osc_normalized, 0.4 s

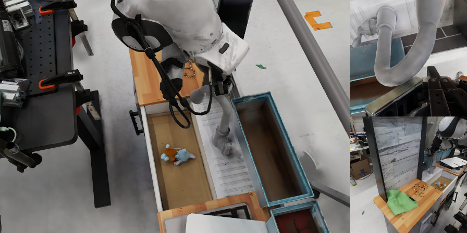R 727 -211 350, 41 0 -91, 16 98 7, 0. Camera 543 -573 941, 6 45 -89, 99 -16 -1

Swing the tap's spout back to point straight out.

[-0.196, -0.121, 0.004, -0.062, 0.053, 0.157, 1.00]
